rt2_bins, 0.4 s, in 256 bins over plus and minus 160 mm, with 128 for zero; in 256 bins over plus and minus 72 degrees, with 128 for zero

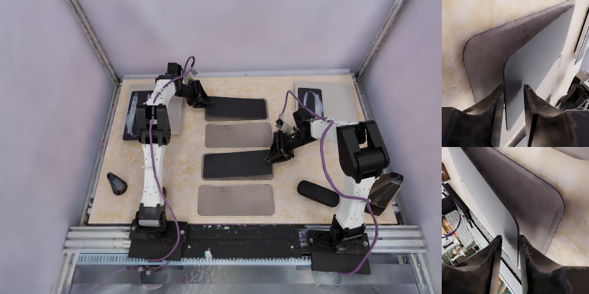R 288 -78 43, -10 78 -62, 3 -62 -78, 20. L 550 178 43, 27 -75 -60, 7 -61 79, 21. Camera -190 39 984, 48 7 -87, 7 -100 -4

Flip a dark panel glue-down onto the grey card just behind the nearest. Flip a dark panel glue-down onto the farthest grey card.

0 128 128 128 129 127 128 176 128 128 127 128 128 128 171
